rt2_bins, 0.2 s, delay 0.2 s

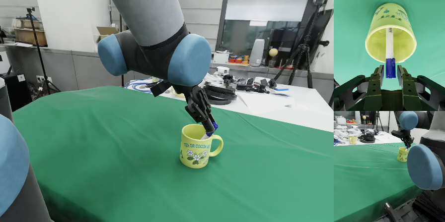R 404 -146 131, 4 -56 -83, 100 7 0, 25. Camera -22 -206 352, 83 36 -42, 41 -91 4

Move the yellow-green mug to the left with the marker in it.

0 127 131 136 141 129 127 146
